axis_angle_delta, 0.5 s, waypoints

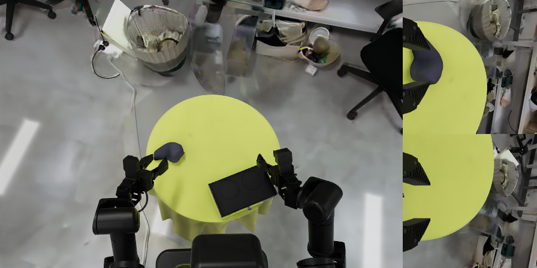R 457 -223 158, 72 14 -68, 21 -98 1, 53. L 455 209 155, 73 -30 -62, -26 -95 15, 51. Camera 71 42 1279, 40 0 -92, -2 -100 -1

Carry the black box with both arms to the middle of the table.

right position: -1.6 -0.6 -0.6; rotation: -0.23 0.94 0.24 8.1; gripper: 3.2
left position: -3.1 -4.9 0.0; rotation: -0.35 0.90 0.25 12.0; gripper: 3.2
